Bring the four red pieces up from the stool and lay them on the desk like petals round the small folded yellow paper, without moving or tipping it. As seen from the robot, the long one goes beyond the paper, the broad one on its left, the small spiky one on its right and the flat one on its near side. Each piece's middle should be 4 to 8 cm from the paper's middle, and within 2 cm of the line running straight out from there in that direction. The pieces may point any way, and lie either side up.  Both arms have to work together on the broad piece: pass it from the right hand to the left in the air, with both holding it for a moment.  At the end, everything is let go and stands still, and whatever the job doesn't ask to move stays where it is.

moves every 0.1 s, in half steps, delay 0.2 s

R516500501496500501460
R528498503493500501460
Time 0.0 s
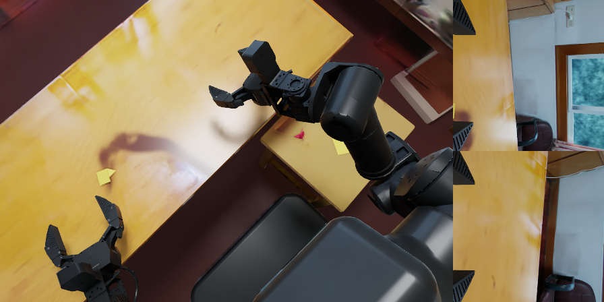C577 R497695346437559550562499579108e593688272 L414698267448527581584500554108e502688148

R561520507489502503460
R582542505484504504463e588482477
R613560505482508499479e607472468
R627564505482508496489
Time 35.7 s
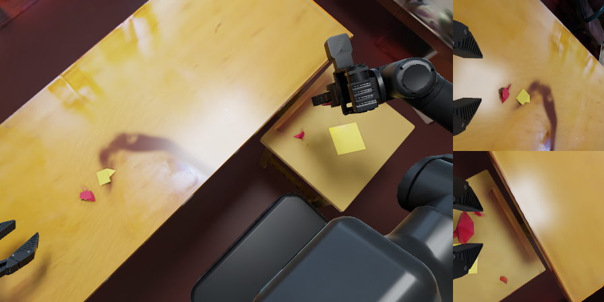C577 R570727340498596528596494529046e638658281 L390699252532571563589499455056e433656157

R387438492511464511490e485456578
R385450491513464510490
R377464485509466511490
R374472485507468513490
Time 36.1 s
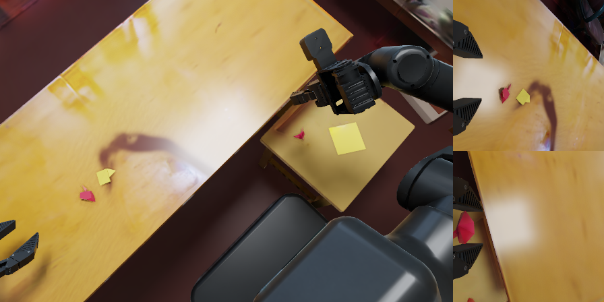C577 R549713338482593533585498552046e636651294 L390699252532571563589499455056e433656157

R375482484504470513490
R375488481503470511490e425512558
R373494478501472510490e411540542
R370496475500472511490
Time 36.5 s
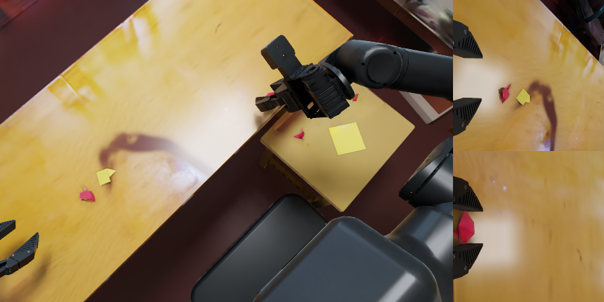C577 R524708334467590530571503570046e625650307 L390699252532571563589499455056e433656157

R368498471499472513490
R371498468499472513490
R372500464500474511490
R372500464500474511490
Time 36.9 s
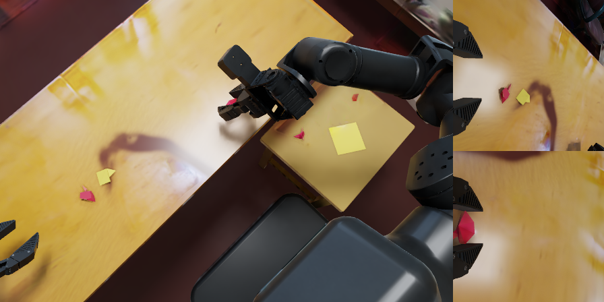C577 R499709329455587522555507583046e606658313 L390699252532571563589499455056e433656157

R374500460500472508490
R375500461501474507490
R377496457503474508490
R378496456503474508490
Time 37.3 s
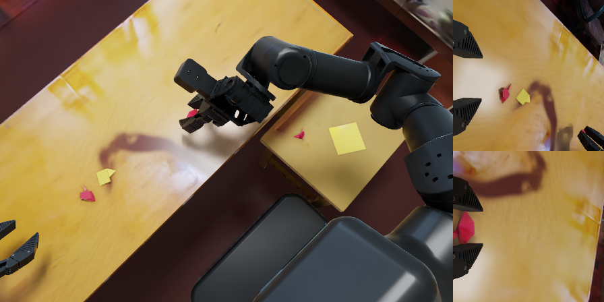C577 R474710321447584512538510592046e585664314 L390699252532571563589499455056e433656157

R379496454504472507490
R379496454506472506490
R381496453507474504490
R381498453509474506490
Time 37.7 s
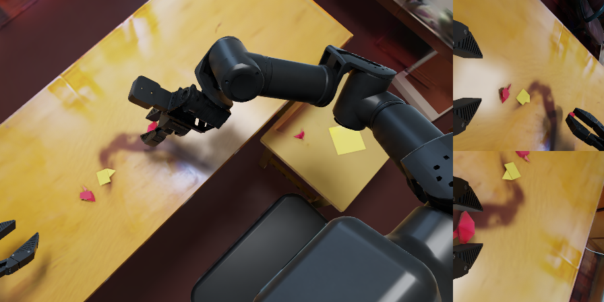C577 R449710312440580503518510598046e565662313 L390699252532571563589499455056e433656157

R384504453509474506490
R389510455510474504490
R406518461510478504490
R423524469507484504490
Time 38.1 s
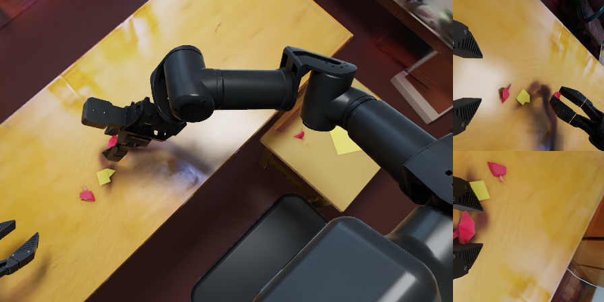C577 R425711303437578495499506600046e546655310 L390699252532571563589499455056e433656157

R448532479504490501490
R466532486506492500490
R480530492503494500490
R489526494
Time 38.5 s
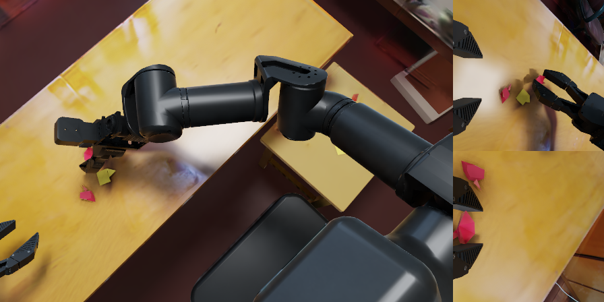C577 R411716297436576491488502599046e534651304 L390699252532571563589499455056e433656157

R494520500
R497516497
R500510497
R500506497
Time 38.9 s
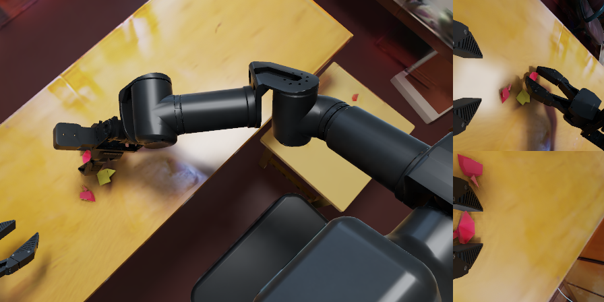C577 R409721297436576491487501599046e532651302 L390699252532571563589499455056e433656157

R499502496
R499502496
hold
hold
hold
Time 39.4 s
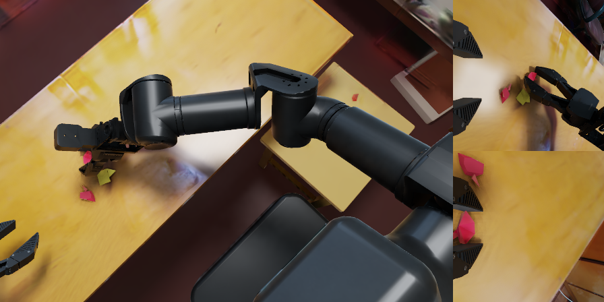C577 R409722296436577491487501599046e532651301 L390699252532571563589499455056e433656157

hold
R500500500501500501516
R500500500501500501516
R501500501500500500513
R501498504500500500505
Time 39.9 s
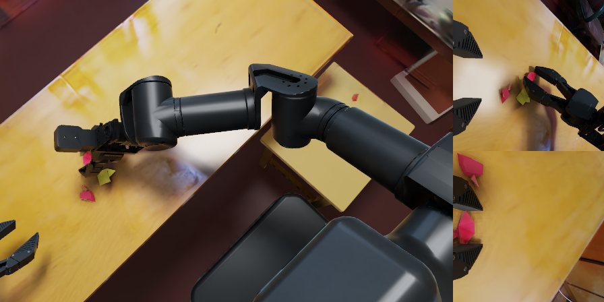C577 R409722296436576491486501599052e532651301 L390699252532571563589499455056e433656157

hold
hold
hold
hold
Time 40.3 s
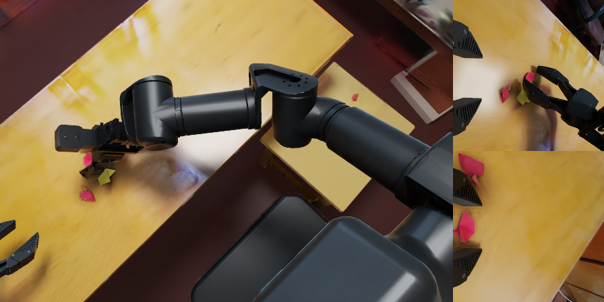C577 R409722296436576491486501599060e532651301 L390699252532571563589499455056e433656157

R510482499
R518466498500502497500
R552462498499506496500
R582466494497508497500
R609486492497508494500
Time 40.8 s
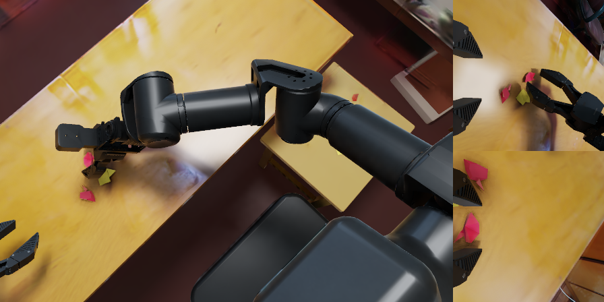C577 R413718296437578492488500599060e535652304 L390699252532571563589499455056e433656157

R620496489496510493500
R624500488496510493500
R624506488496510493500
R623508486497512492500
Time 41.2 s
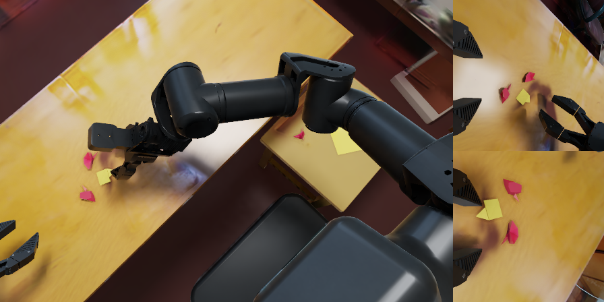C577 R435714295441580496495502600060e551659310 L390699252532571563589499455056e433656157

R626510486496512490500
R626508484496510490500
R627508488499512490500
R626506486499512490500e598498506
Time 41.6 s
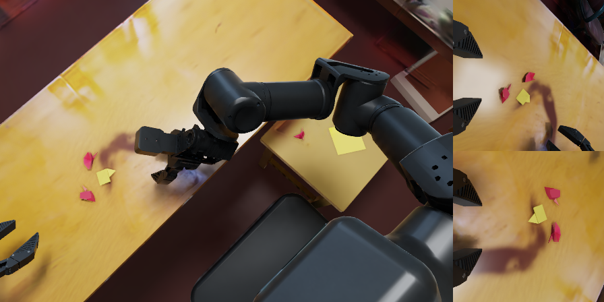C577 R461715292446584499504504600060e569666311 L390699252532571563589499455056e433656157

R627508485497510489500e602488508
R629512489500510489500
R626514489500512489500
R627522494500510489500
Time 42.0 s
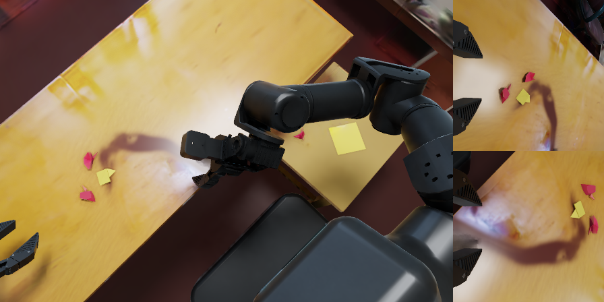C577 R486716290452588502512504599060e589666312 L390699252532571563589499455056e433656157

R626528501500510489500
R620544515501510490500
R613558525501508490500
R603574538500506492500
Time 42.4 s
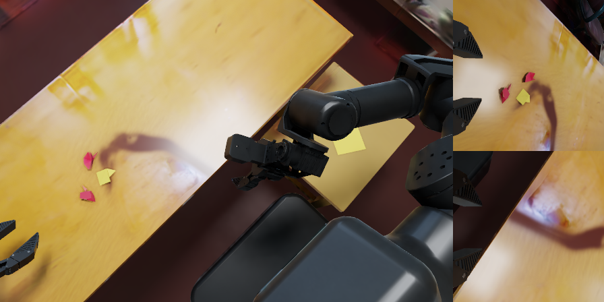C577 R511721290458591506520502598060e611658311 L390699252532571563589499455056e433656157

R592584546500506494500
R587592555501504496500
R581594557
R582594562501504496500e520470494
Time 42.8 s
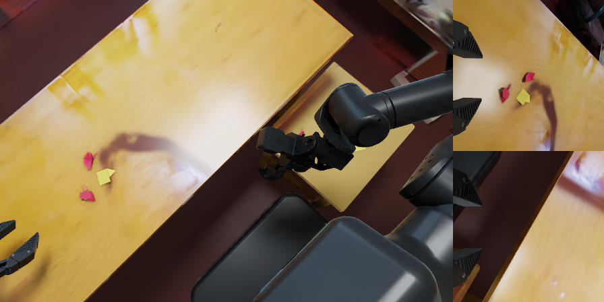C577 R528735299460591509524501597060e627643310 L390699252532571563589499455056e433656157

R580592565e515486490
R580588565
R581584569501502499500
R584584566501502501500
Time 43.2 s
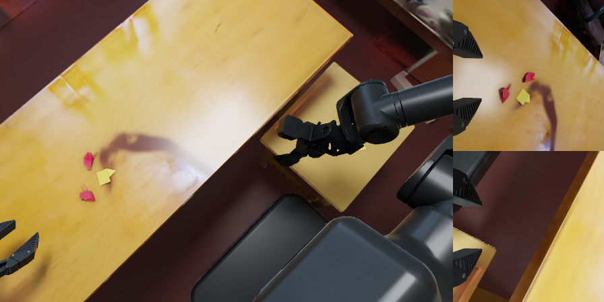C577 R542753312461591510525500597060e631636309 L390699252532571563589499455056e433656157

R585588562
R574586550
R560580545501504501500
R540568534
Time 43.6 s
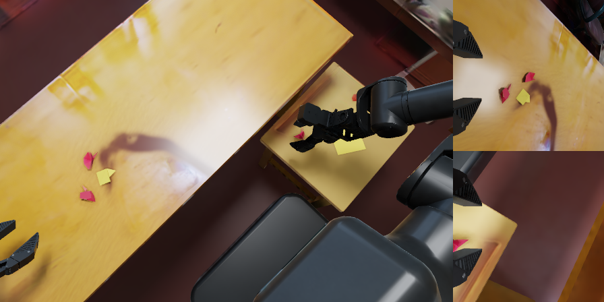C577 R557769325460591510525500597060e633640306 L390699252532571563589499455056e433656157

R533564521
R513548513
R504536507
R499518501
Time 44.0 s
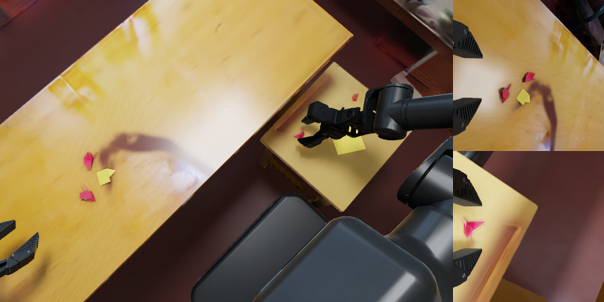C577 R565783332459591511526500597060e632649300 L390699252532571563589499455056e433656157

R500506500
hold
hold
R501512496500502500522
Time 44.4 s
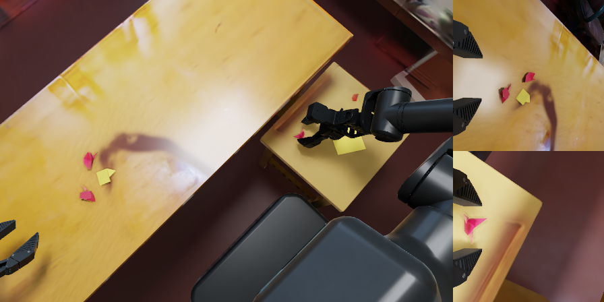C577 R566786332459591512526499596060e631653299 L390699252532571563589499455056e433656157

R504522490500502500522
R503526489500502500517
R501526496500502500507
R499520499
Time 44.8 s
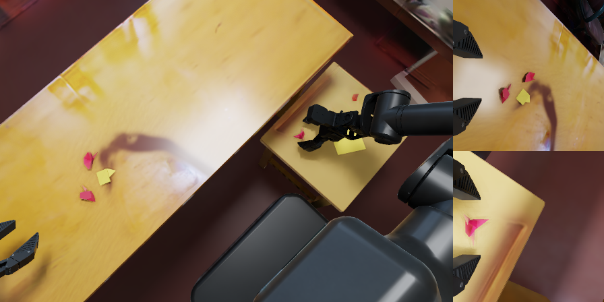C577 R566789331459591512527499596079e630655297 L390699252532571563589499455056e433656157

R499516499
R499508499
R499504499
hold
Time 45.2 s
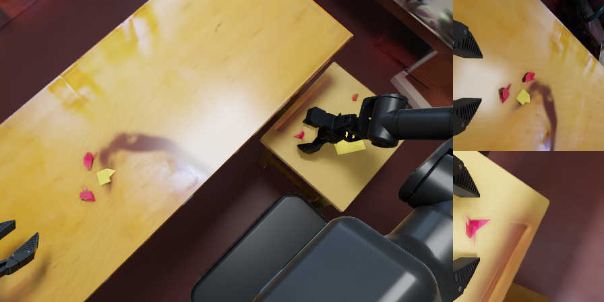C577 R566792331459591513528499596083e629658296 L390699252532571563589499455056e433656157

hold
hold
R500502497499500501460
R501502496499500501460
R500502497499500499460
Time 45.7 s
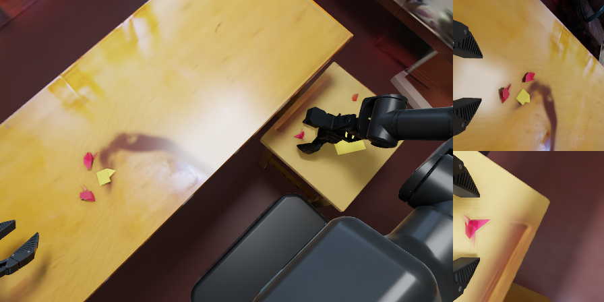C577 R566792331459590512528499596079e629659296 L390699252532571563589499455056e433656157

R500502497499500499463
R500500500500500500475
R500500500500500500485
R501500499500500500487
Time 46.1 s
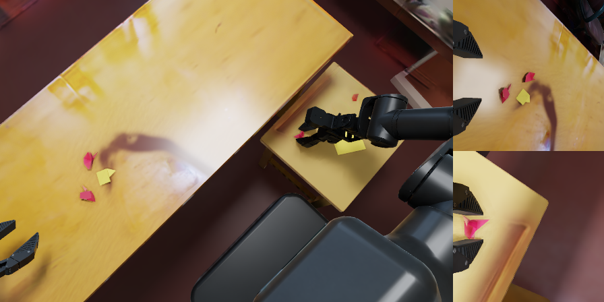C577 R566792331459590512528500596034e629659296 L390699252532571563589499455056e433656157

R501500499500500500487
R501494499500500500487
R501486499
R503468500
R503454503
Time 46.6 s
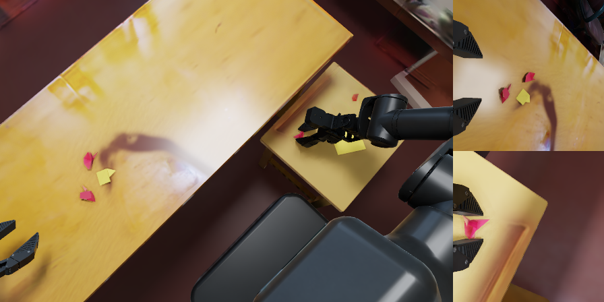C577 R566791331459590512528500596033e629658296 L390699252532571563589499455056e433656157

R501468501
R501490501
hold
hold
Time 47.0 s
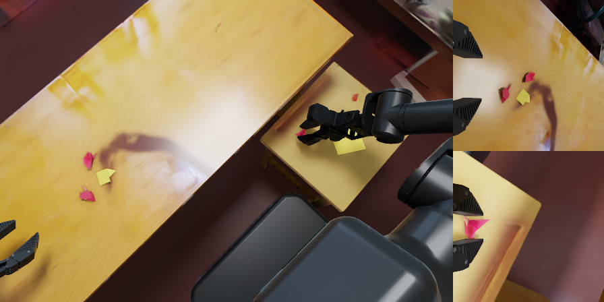C577 R566785331459590512528500596033e632652299 L390699252532571563589499455056e433656157

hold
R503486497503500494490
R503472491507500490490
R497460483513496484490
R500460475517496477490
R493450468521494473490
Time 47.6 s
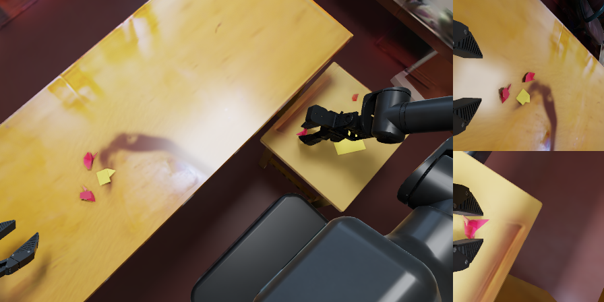C577 R567782331464592516528494596033e632649300 L390699252532571563589499455056e433656157

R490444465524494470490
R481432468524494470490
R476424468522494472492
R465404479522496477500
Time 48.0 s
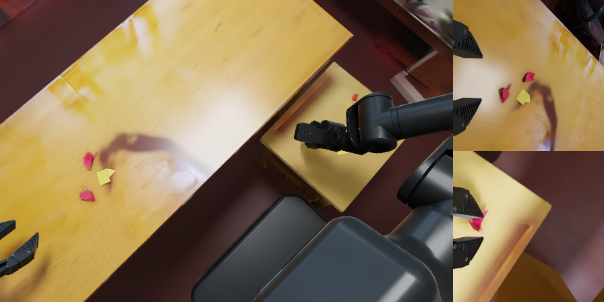C577 R569772326486594532521471593025e632647303 L390699252532571563589499455056e433656157

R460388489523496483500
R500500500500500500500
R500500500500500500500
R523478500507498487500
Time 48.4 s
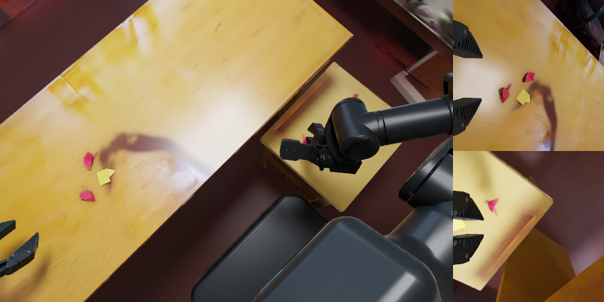C577 R565756322499590544514456589020e629653301 L390699252532571563589499455056e433656157

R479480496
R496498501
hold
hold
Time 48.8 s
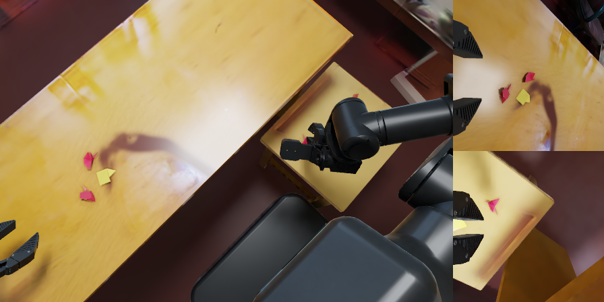C577 R566755322502589546512455588020e629653301 L390699252532571563589499455056e433656157

R500512500500508503534
R504526501500516506534
R511526500497530509526
R511518500497540511510
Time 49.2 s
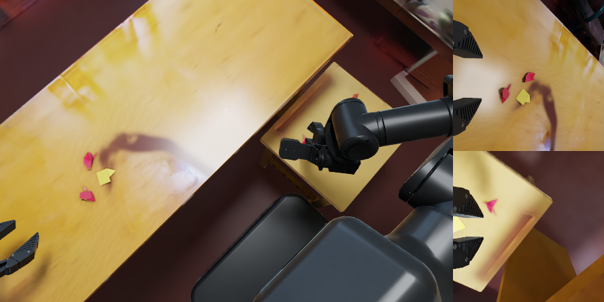C577 R566756322501589545516455588036e629654300 L390699252532571563589499455056e433656157

R511512500497544514500
R513510496497546514500
R514510497497548514500
R513512496497548514500
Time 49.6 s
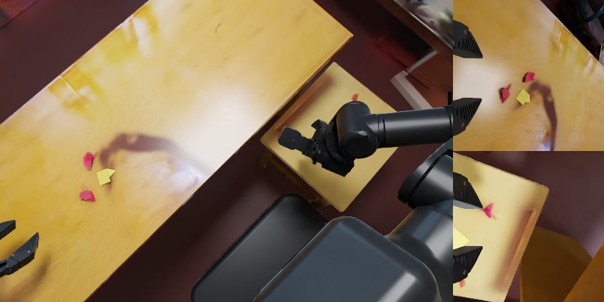C577 R567759322505590543544459580054e631657295 L390699252532571563589499455056e433656157

R513512496499548513500e508526449
R511512494496548513500e507530445
R511514494496548513500
R513514499499548513500
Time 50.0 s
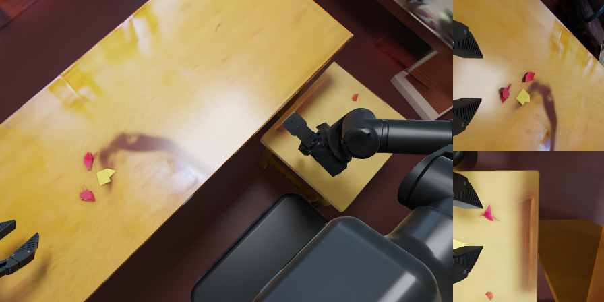C577 R568761321510592539573467560054e632661286 L390699252532571563589499455056e433656157

R511516494497548514500
R511518494497548514500
R513520496497548511500
R511524494497548511500
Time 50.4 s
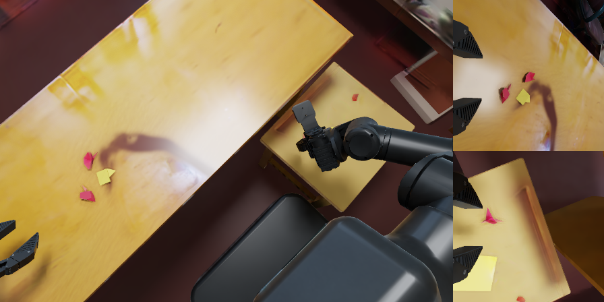C577 R569764321512594533592477532054e632667276 L390699252532571563589499455056e433656157

R510526499496548513500
R510528499496550513500
R509528503496550513500e467534448
R504530501494548511500
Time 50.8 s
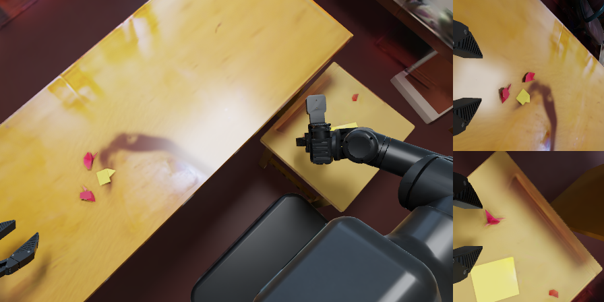C577 R571769320513595527599486499054e629672267 L390699252532571563589499455056e433656157

R503532506493550510500
R500534508493548510500
R497534511494544509500
R496534513493540507500
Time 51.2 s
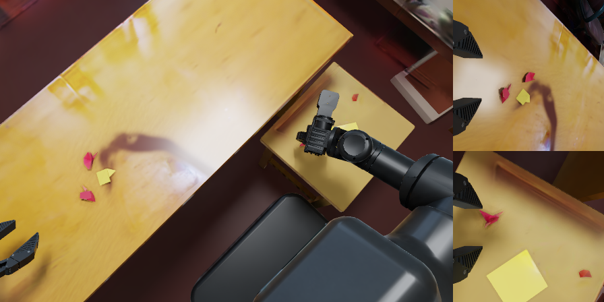C577 R572775321514597518593494465054e621679259 L390699252532571563589499455056e433656157

R494534511493532504500
R494534511494526503500
R494532506496518504500e483508523
R496530504497510503500e493502524
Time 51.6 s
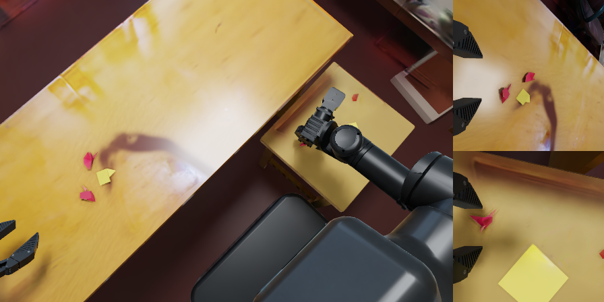C577 R571782323513599510581495442054e613683258 L390699252532571563589499455056e433656157

R503516503
R500506500
hold
hold
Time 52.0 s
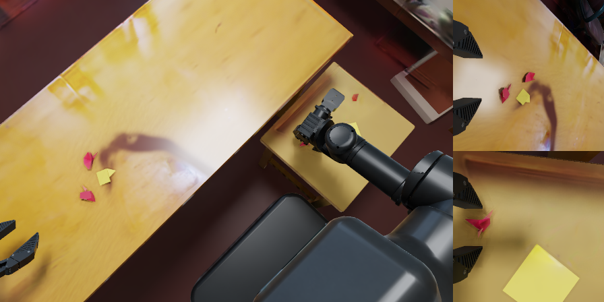C577 R570786324512599508577496437054e611684261 L390699252532571563589499455056e433656157

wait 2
R501510499
R500522497500496497500
R501526496
R499524499
R500520500e500498514
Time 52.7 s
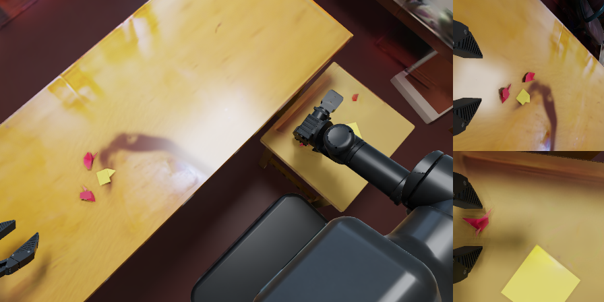C577 R571789324513599508578495438054e610684262 L390699252532571563589499455056e433656157

R497516497e503498514
R501506499
hold
hold
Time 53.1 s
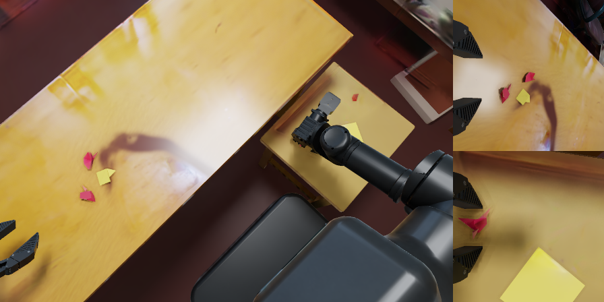C577 R570793324513599508578495438054e609685264 L390699252532571563589499455056e433656157

hold
hold
R501502499500500500460
R504502499500500500460
R504502499500500500470
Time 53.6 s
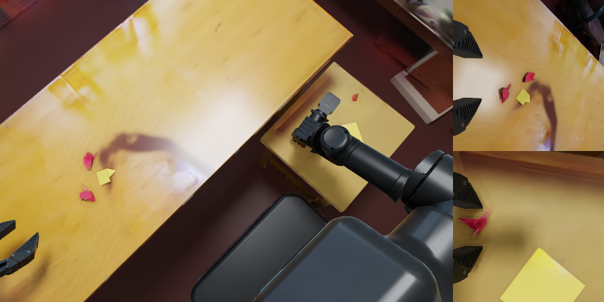C577 R570793324513599508578495438049e609685264 L390699252532571563589499455056e433656157

R503502497500500500484
R501502499500500500484
R501502499500500500484
R501494499
